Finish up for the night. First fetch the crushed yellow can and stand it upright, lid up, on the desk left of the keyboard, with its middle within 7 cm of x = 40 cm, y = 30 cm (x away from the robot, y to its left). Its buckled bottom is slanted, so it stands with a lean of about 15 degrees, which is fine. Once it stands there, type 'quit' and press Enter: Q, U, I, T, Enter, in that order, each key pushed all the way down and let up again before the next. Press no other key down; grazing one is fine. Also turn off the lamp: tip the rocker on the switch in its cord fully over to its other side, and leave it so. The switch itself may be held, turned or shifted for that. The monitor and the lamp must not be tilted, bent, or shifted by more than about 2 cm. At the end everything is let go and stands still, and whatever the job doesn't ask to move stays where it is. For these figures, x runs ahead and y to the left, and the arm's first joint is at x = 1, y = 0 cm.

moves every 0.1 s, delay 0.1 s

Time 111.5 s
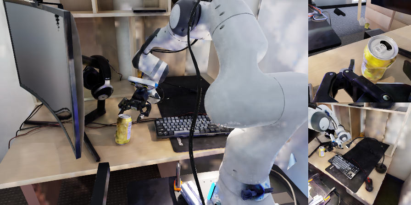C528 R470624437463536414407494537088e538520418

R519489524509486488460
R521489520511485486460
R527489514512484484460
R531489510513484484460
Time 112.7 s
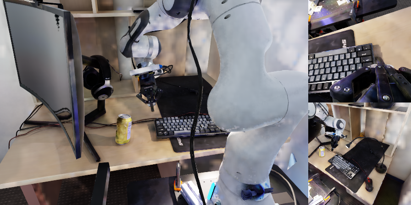C528 R499620448520573435403526499000e531503405

R525503488512491490500
R520504490511492491500
R517506492510493491500
R516506494510493491500
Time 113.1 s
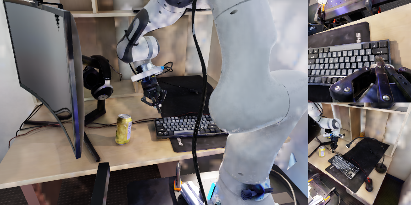C528 R508621446536578449408537491000e530495398

R512506494508494493500
R509506495508494493500
R507507497509494493500
R506508498510494492500
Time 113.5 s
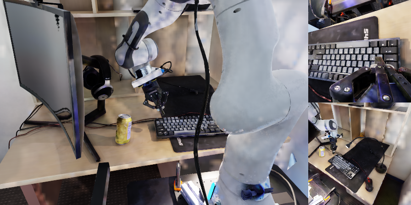C528 R511623445545579458411544487000e529493395

R505508497509494493500
R503505497507496495500
R502502498504498497500
R501500500503500498500
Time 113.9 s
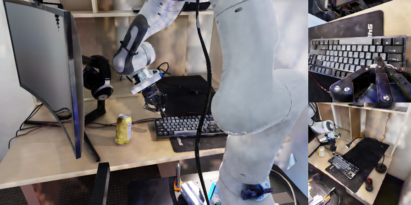C528 R512625444551579466414549485000e528492393

hold
hold
hold
hold
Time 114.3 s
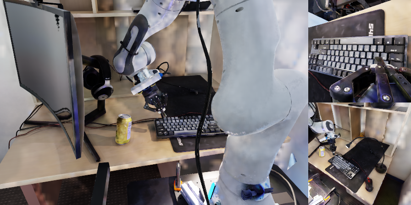C528 R512625445551579466414550486000e528491392

hold
hold
hold
hold
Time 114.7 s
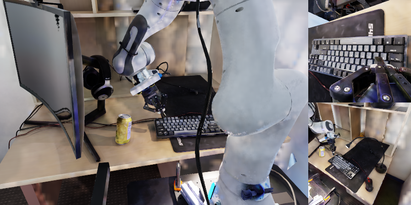C528 R512625445552579467415551487000e527492392

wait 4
R500513500
R500525501
R500530501
R501533501
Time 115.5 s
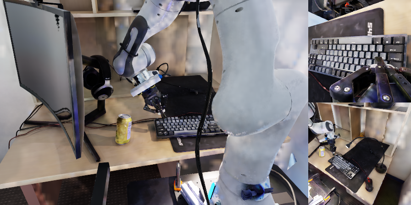C528 R512628445552579468414550487000e526492393

R500528502
R500523503
R499519504
R498517504
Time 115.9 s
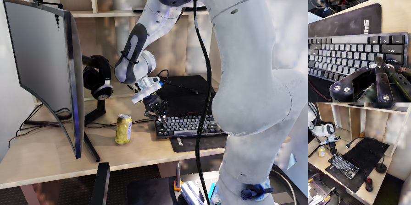C528 R513634444552579467415550486000e525495395

R498517505
R498518505
R498500505
R497483505
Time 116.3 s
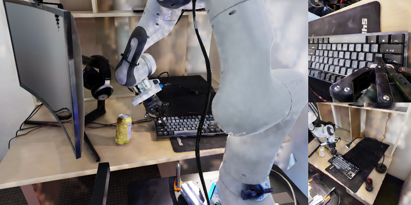C528 R513636444552579468415550486000e525496396

R512482506
R528483506
R543487505
R538491501497500500500
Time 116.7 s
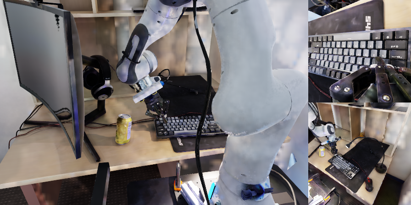C528 R516633446552580469415551488000e526495395

R540495500497500501500
R540498501497499501500
R545500501498498502500
R537500501498498502500
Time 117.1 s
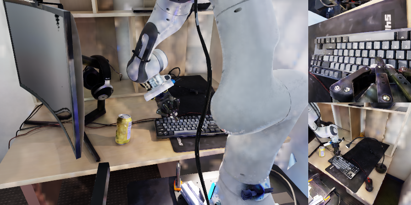C528 R530632447553578467416552489000e531492395

R535500501498498502500
R533500501498498502500
R523502500498498502500
R513505500499498502500
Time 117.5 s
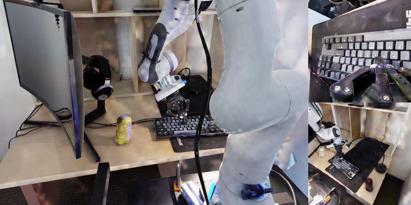C528 R540633448553578467415552488000e534491395

R505507499
R501509499
R500511500
R500513501
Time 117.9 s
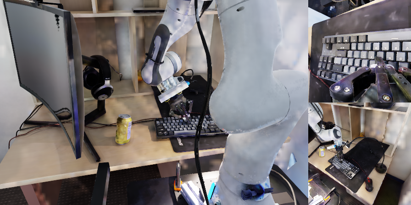C528 R541635447552579467415551488000e534491396

R500515501
R500518501
R501500501
R501483502
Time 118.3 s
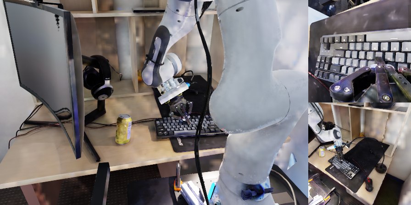C528 R541636447552579468415551488000e534491396

R510485503
R520487503
R520494500497500500500
R516501498496500500500
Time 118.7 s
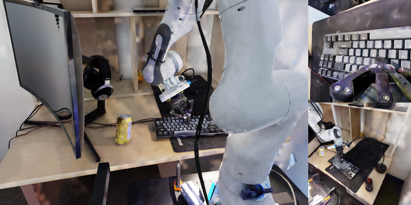C528 R544633449552579468415551489000e535490395

R508506498497499501500
R503509499497498501500
R501512500497498501500
R501514501498498501500
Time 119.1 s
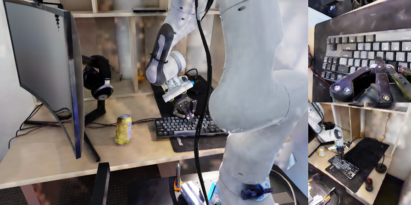C528 R546634448552579467415551489000e536490395

R501517502
R501519502
R501501502
R501483502
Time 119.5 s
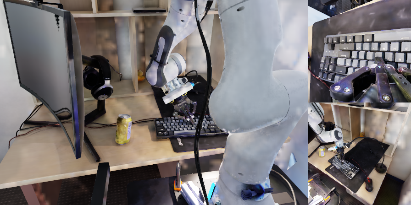C528 R546636448552579468415551488000e536491396

R486483501
R471484499
R459488496497499500500
R453494493496500500500
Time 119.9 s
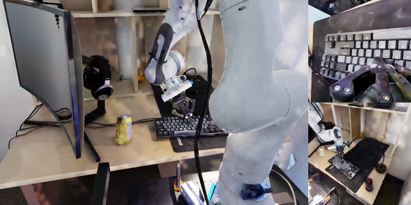C528 R543633449552580469415551488000e536490395

R454499493497501499500
R468504495497502499500
R482509497497503499500
R492513499496503499500
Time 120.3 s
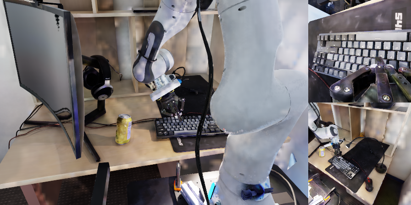C528 R531632447552580471415550486000e532490393

R496515500496504499500
R496516500496503499500
R496516501497503500500
R496517501497503500500
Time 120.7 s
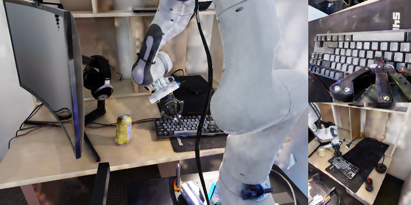C528 R531635447553579470415551485000e531492395

R495518502498503500500
R495500502498503501500
R494483503498503501500
R509483502498503501500
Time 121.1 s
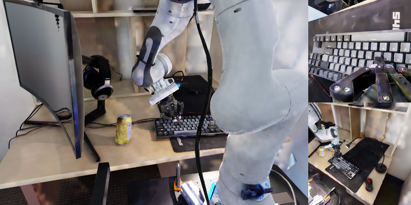C528 R531636447553579469416551485000e531493396

R525484500498503501500
R539488497497502501500
R549492495497501501500
R551495495497500501500
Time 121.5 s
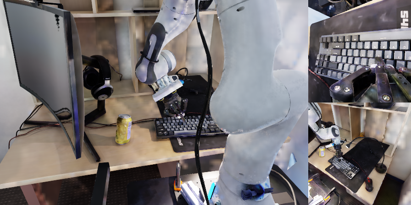C528 R537632448553579468415552488000e534491395

R550498495
R537498496498498502500
R537499496498498502500
R538500497499498502500
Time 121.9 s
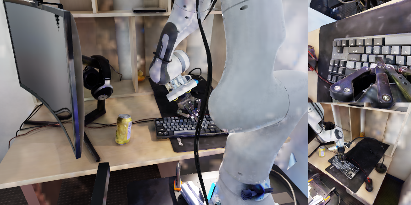C528 R553632446553578466415552488000e539488394

R544500497499498502500
R536500497499498502500
R532500498498499502500
R528499498499498502500
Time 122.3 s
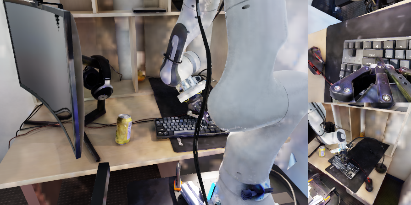C528 R563633446553578467416552488000e542487394

R518502500499498502500
R511505500499498502500
R505507500499498502500
R502509501498498502500
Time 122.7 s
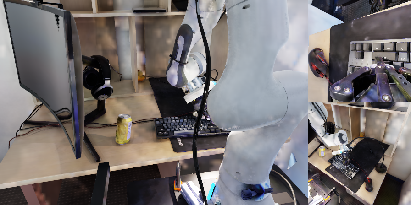C528 R569634445552578467415552489000e544487394

R502512501
R502514502
R502517502
R503519502
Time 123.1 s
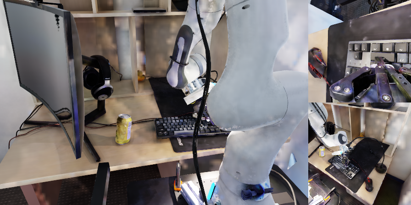C528 R568636445552579467415551488000e544487395

R503500503
R503485503
R503474503
R503463502
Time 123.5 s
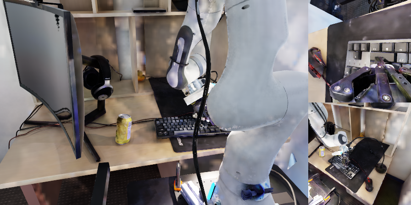C528 R568635445552579468415551488000e544487394

R503468501
R503476498
R503487496
R503493494497500500500
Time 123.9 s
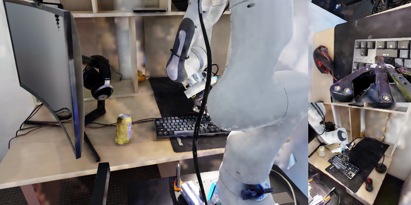C528 R568628447552580469415551488000e545484390

R503496495496500500500
R503496496497500500500
R502496498
R501497500
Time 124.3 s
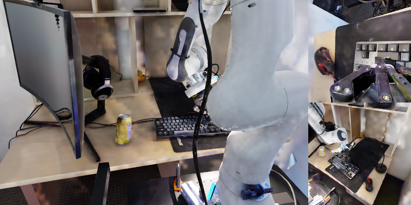C528 R569627445552579467415551487000e546483390

R499497500
R498498501
R497500501
R497501501
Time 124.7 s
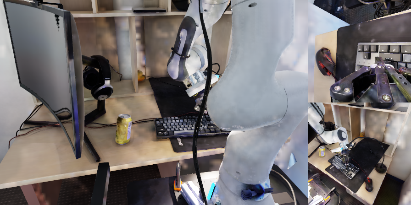C528 R570626445552579467415551486000e546483389

R498501501
hold
hold
hold
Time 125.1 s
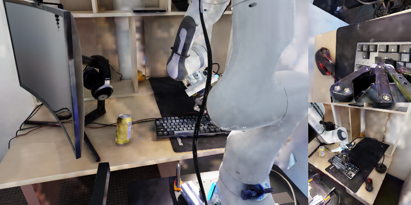C528 R569626445552579467415551487000e546483389

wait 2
R497500504503503500539
R494498507506506500539
R489495514511511499536
R486493519516516498527
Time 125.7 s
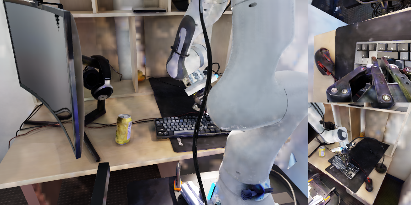C528 R568626446551580467414550490018e546483389

R484491524519519498517
R482491528521520499508
R483492532521520499500
R484494534521521500500
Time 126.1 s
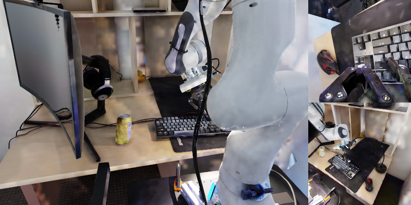C528 R565623453547583471415552513040e546483389

R486495537520521500500
R488496539520522500500
R491498543520522500500
R492501546519522500500
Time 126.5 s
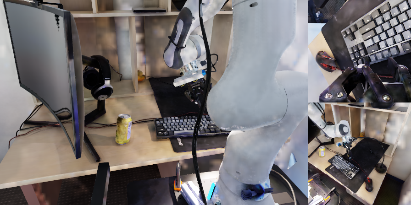C528 R560620463541588477420547538039e546483389

R494504549519523501500
R494507551518523501500
R496508553517523501500
R497509555517523501500
